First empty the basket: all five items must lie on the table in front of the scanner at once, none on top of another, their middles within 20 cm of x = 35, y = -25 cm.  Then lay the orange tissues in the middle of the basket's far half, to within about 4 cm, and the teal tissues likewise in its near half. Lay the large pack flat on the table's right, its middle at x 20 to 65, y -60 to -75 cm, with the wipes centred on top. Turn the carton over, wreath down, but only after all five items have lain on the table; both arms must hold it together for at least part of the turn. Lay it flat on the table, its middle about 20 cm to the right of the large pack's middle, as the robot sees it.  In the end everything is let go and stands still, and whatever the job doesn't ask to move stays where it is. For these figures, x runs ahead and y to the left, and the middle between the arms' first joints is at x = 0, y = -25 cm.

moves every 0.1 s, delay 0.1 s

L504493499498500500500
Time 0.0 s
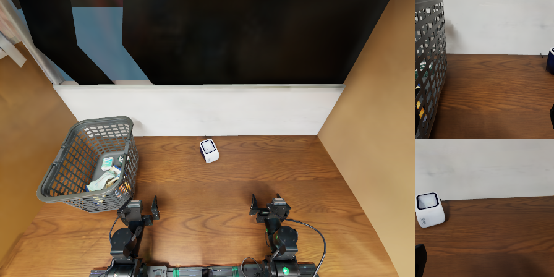C548 R566670326498503600600500502098 L437671320498510599600501502097

L509485499495501500500
L513472498493500500500
L513460498492499499500
L510455500492496499500
L507453502492494499500
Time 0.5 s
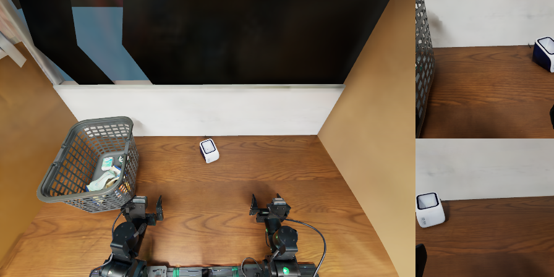C548 R566670326498503600600500502098 L445663319504523597600502495097

L503453504492493499500
L500452505492492499500
L497451508492491499500
L495451511492492499500
L488454515491491499500
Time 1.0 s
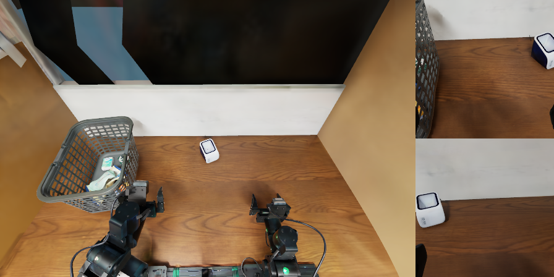C548 R566670326498503600600500502098 L447645321499539592600504499097

L484457517491491499500
L478464519490492498500
L476471521490494497500
L473478522490496497500
L473483522490498497500
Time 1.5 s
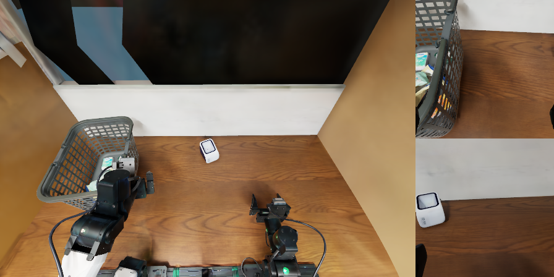C548 R566670326498503600600500502098 L436632328484554583599505515097

L472488522490499496500
L472489522491499496500
L471491522492500496500
L470492522492500496500
L469494522492500496500
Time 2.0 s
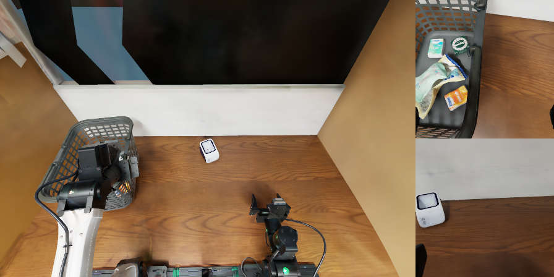C548 R566670326498503600600500502098 L421631336482569570597504522097

L468491521494499496500
L467493521494499496500
L465495521494499496500
L464497521494499496500
L464497521494499496500
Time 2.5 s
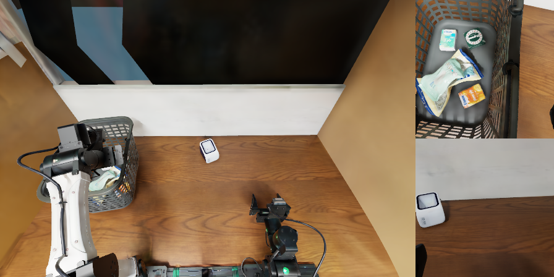C548 R566670326498503600600500502098 L406630344482578560596501527097

L466498520495499497500
L470498518497499498500
L475498514497499498500
L484498509
L486498508
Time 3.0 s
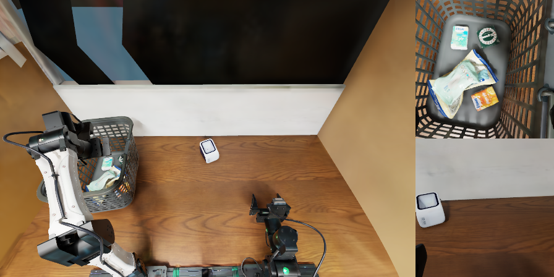C548 R566670326498503600600500502098 L394630350483583553595500530097

L487499507500500498500
L485499507499499498500
L486502507
L488502507
L489501505499499498500
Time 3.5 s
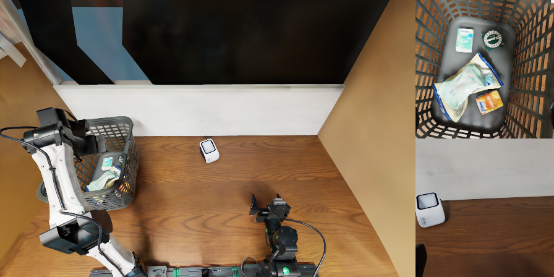C548 R566670326498503600600500502098 L390630352484584552595499531097

L489500505
L488502506
L491502504
L495502502
L496501502
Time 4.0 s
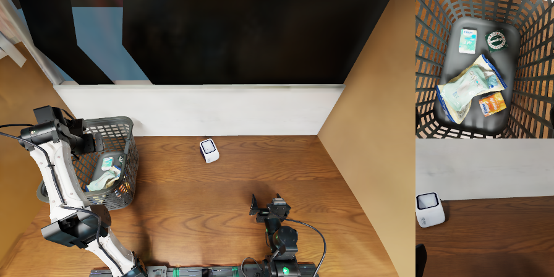C548 R566670326498503600600500502098 L387630353484585551595499532097

L496501502
L497501502
L497501501
L497501501
L498501501
hold
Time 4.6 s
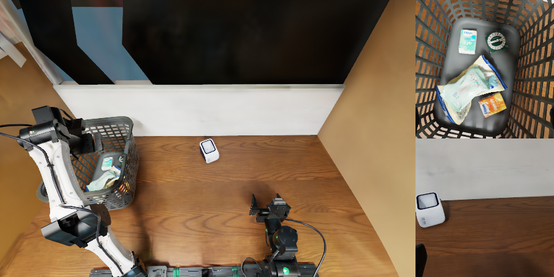C548 R566670326498503600600500502098 L386630353484584551595498532097

hold
hold
hold
L497508499495504503500
L495517498491508505500
L491526498487512509500
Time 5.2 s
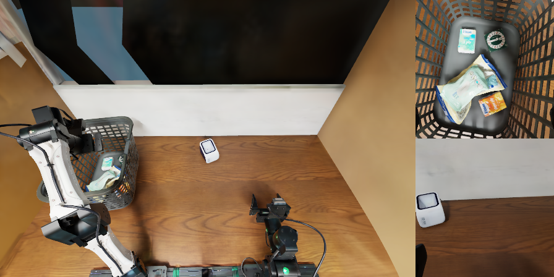C548 R566670326498503600600500502098 L386632354486586549596499528097

L488532497484514511500
L487537495481516512500
L486541495480517513500
L487541495479518513500
L487539495479519513500
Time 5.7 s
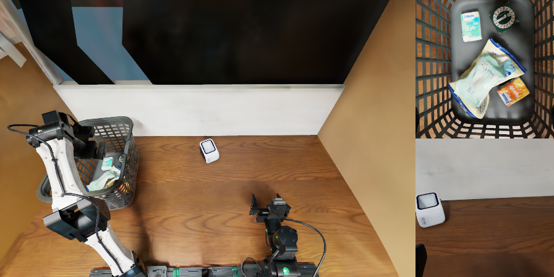C548 R566670326498503600600500502098 L382643353484593535599514508097

L487537497480519513500
L487538497480519513500
L488538497480519513500
L489537497479519513500
L494527498484515510500
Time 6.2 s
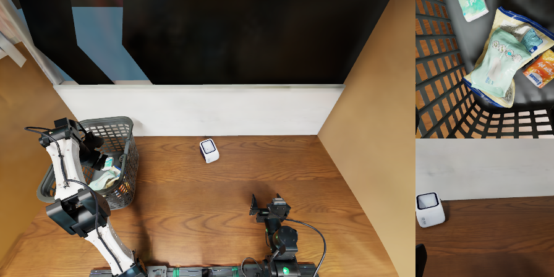C548 R566670326498503600600500502098 L376656351478596517595525481097

L494524499485514509500
L494522499486512509500
L495523499486512508500
L498521499489509506500
L498518499490508506500
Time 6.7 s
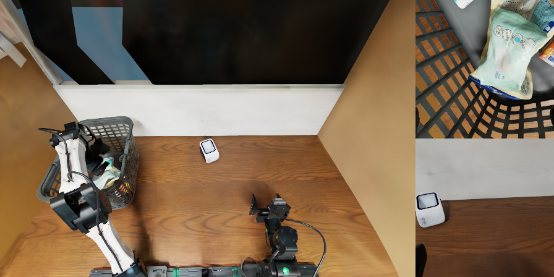C548 R566670326498503600600500502098 L374663351472596507589528464097

L498515499491507506500
L499515500491507505500
L499517500491507505500
L500517500491507505500
L500517499491506504500
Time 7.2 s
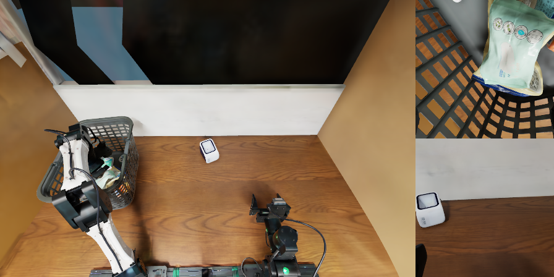C548 R566670326498503600600500502098 L372666351468595502584529455097

L501515499492505504500
L501512500494504503500
L502510500495503503500
L503508501496502502500
L503508500497501502500
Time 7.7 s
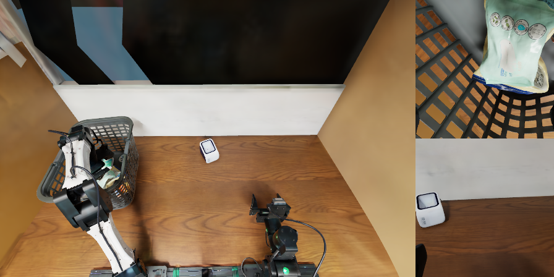C548 R566670326498503600600500502098 L371668351467594500582529451097

L503508501497501502500
L504508500497501502500
L503505500
L502503500
hold
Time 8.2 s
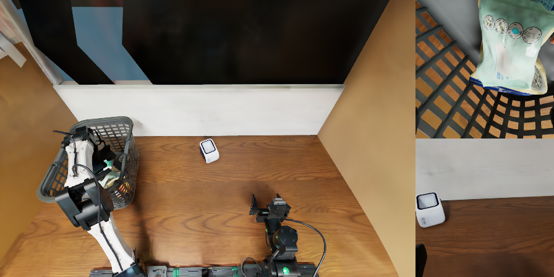C548 R566670326498503600600500502098 L372670351465594498581529449097

hold
hold
hold
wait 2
L498506497496501495500
L496512494491501491500
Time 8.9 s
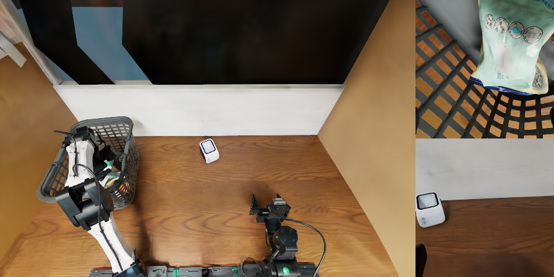C548 R566670326498503600600500502098 L372670351465594496581528449097

L494521493491503489500
L489525493494503489500
L488527490494502489500
L489527491494502490500
L493520495496502492500
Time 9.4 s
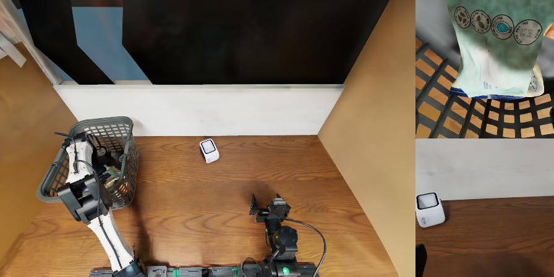C548 R566670326498503600600500502098 L370682348477596483582510444097

L494515497498501495500
L494511497500501496500
L493512496500500497500
L494515494499500496500
L495515493499500496500
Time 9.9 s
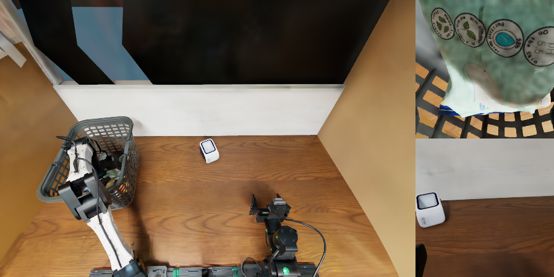C548 R566670326498503600600500502098 L368687347480596481582506443097

L496514494499500497500
L496513495500500497500
L496511495500500497500
L496510495500500497500
L496509494500500497500
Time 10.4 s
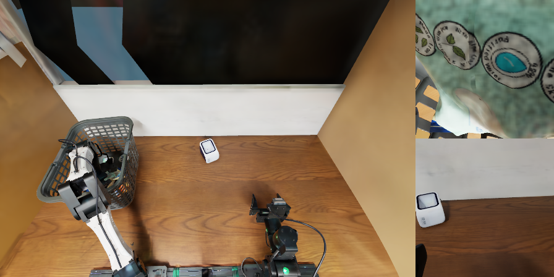C548 R566670326498503600600500502098 L368692346480596481582506443097

L496507495500500497495
L496505495500499497495
L496503496501499497494
L496503496501499498494
L496503496501499498494
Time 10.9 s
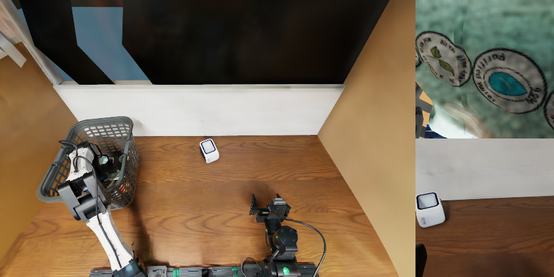C548 R566670326498503600600500502098 L368693346481596480581504442089

L496502497501499498494
L496501498501499498494
L498500500501499499494
L500500502501500499494
L501500503501500500494
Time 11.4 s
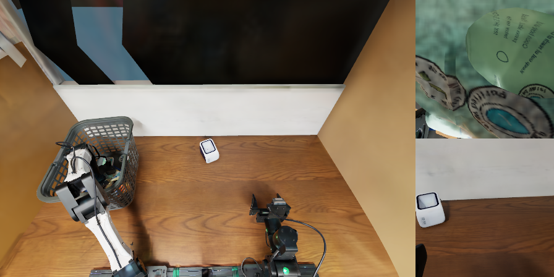C548 R566670326498503600600500502098 L367693344482596480582503443078

L501500503501500500494
L501500503501500500494
L501500502501500500494
L501500502501500500494
L501500502500500500494
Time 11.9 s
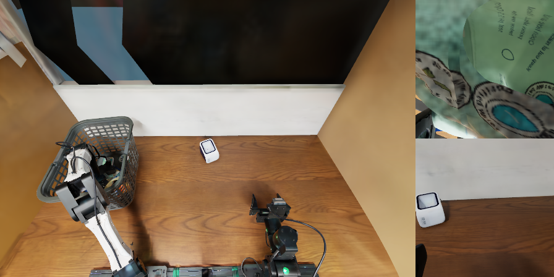C548 R566670326498503600600500502098 L367693345482596480582503443070

L501500502500500500495
L501500502500500500507
hold
hold
hold
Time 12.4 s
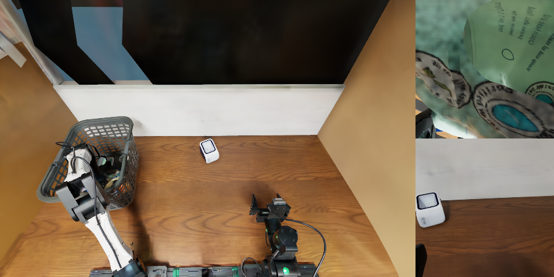C548 R566670326498503600600500502098 L367693345482596480582503443070

hold
hold
hold
hold
L500491499
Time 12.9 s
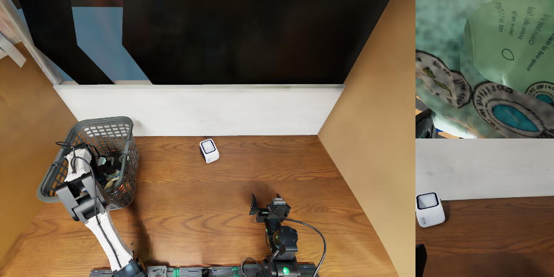C548 R566670326498503600600500502098 L366693345482596480582504443070

L500482499
L502469499502500500500
L504460497503501501500
L507454496505502503500
L509448495508503504500
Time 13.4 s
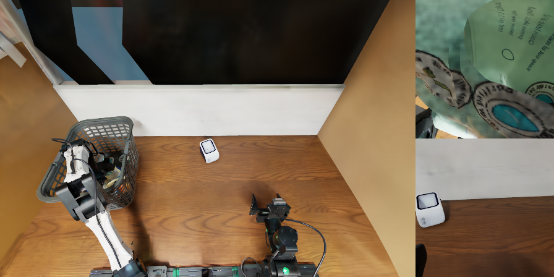C548 R566670326498503600600500502098 L367687345485597481583502444070

L510439493511503505500
L513433492513504505500
L515435490513505505500
L517441488512505504500
L519446486511506503500
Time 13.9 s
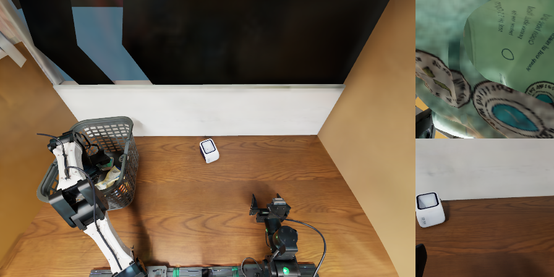C548 R566670326498503600600500502098 L370667345479598498582516445070

L520449485511506503500
L523451484511507503500
L524451483511507504500
L528452484511508504500
L530454485510509504500
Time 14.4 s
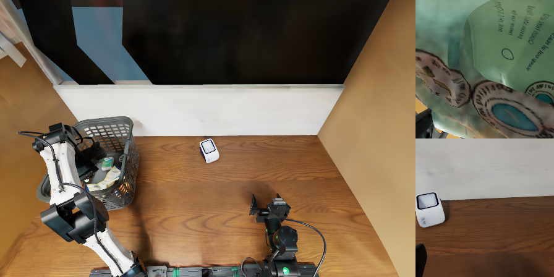C548 R566670326498503600600500502098 L377650342476596514578528444070

L534459486509510504500
L537463486508511504500
L540468486506511505500
L542471487505511506500
L543475487504511506500
